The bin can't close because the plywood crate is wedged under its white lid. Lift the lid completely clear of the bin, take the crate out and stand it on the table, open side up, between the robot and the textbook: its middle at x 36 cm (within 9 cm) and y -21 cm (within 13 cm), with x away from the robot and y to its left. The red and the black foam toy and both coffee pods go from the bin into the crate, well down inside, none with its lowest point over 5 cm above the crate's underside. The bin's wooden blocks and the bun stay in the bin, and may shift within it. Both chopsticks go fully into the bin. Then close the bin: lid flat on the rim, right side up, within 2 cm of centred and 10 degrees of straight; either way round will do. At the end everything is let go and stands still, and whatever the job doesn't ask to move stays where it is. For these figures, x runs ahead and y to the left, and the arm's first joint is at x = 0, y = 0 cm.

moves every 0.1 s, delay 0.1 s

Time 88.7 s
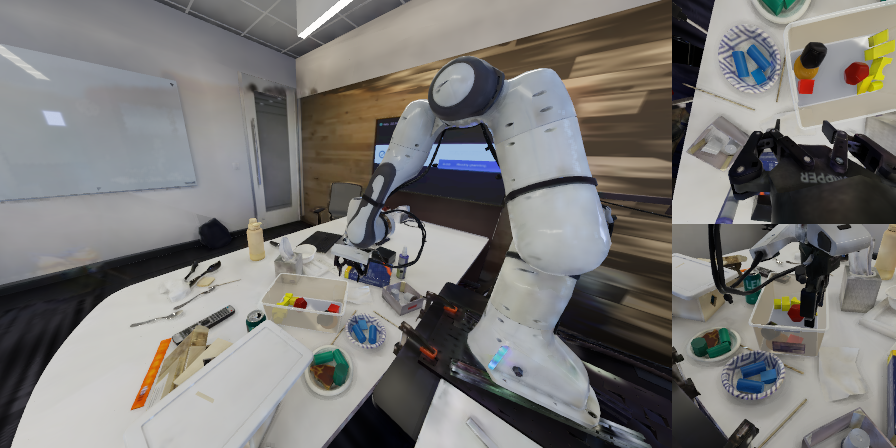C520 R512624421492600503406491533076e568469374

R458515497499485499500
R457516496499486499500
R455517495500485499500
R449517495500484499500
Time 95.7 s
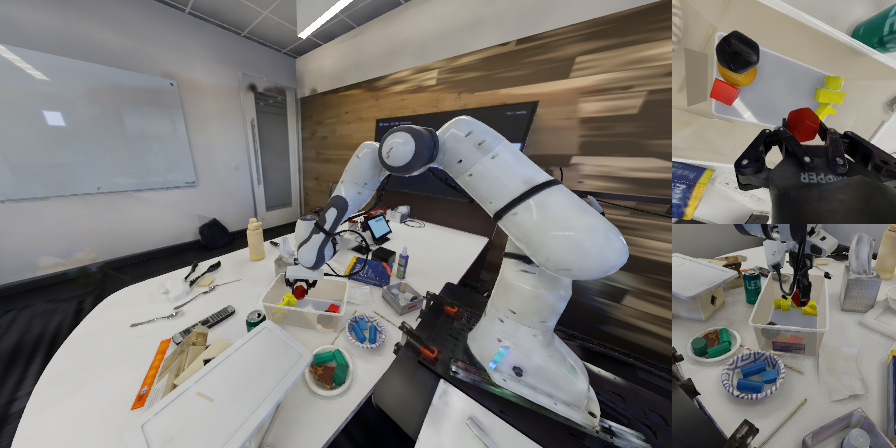C520 R465639420487599504402488488055e545496379

R519488490497498497490
R515493490497499497490
R512493493497499497490
R510491496498499498490
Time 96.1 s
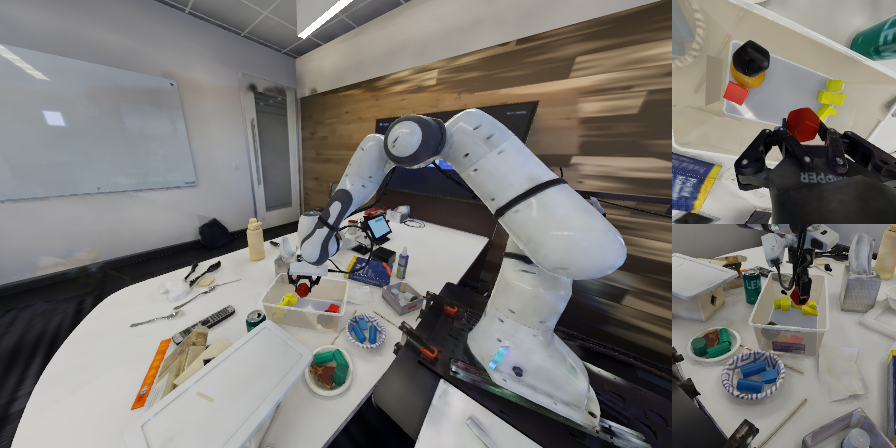C520 R469638418489599502401489487055e548492378

R506491498
R503493499
R501497499
hold
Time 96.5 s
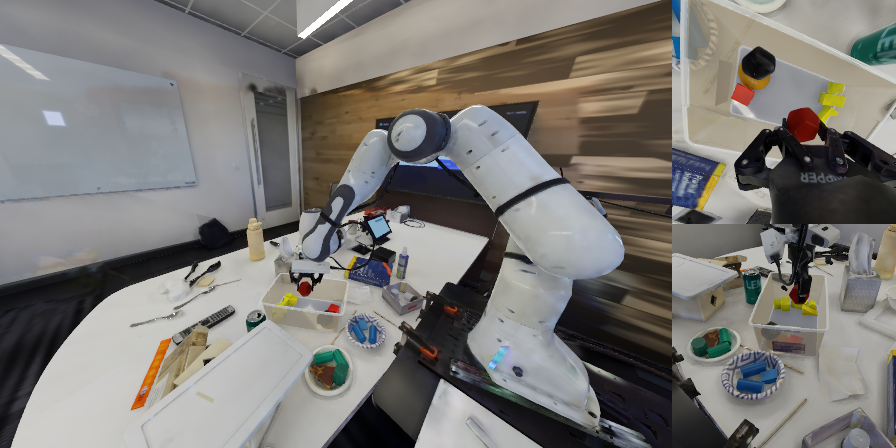C520 R470635418490599501401490486055e549490378

R499503500
R499503501
R498503501
R498502501
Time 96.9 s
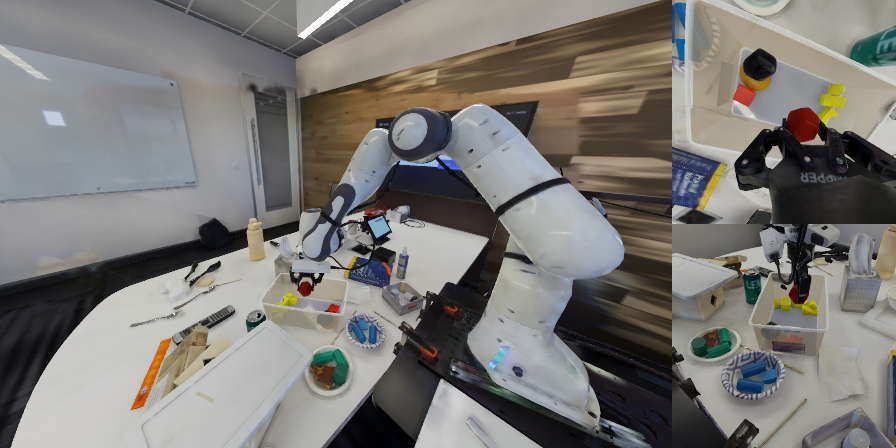C520 R471635417490600501401490486055e550489379

R498502501
R498502501
R498502501
R498502501
R518490504499497501490
R537477506498494501490
R550472507498492502490
R556468506498491503490
R556469503498490503490
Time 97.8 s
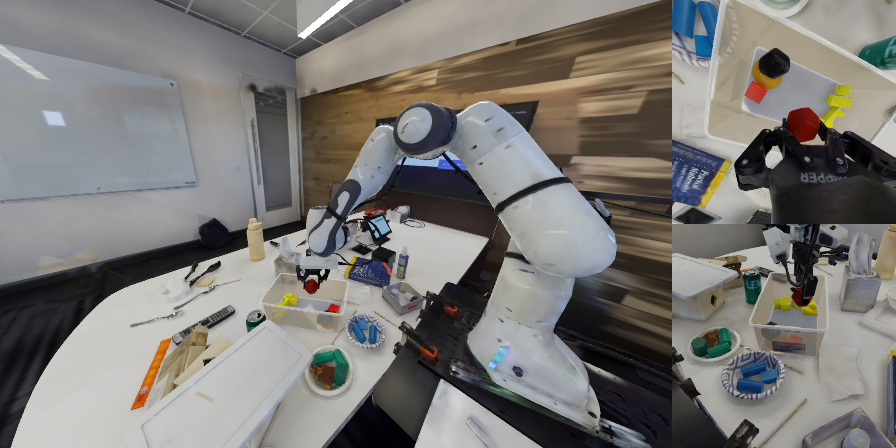C520 R481632420490599497403490480055e556485381

R542475498499492503490
R541479497499492503490
R541482497499491504490
R545483498498490504490
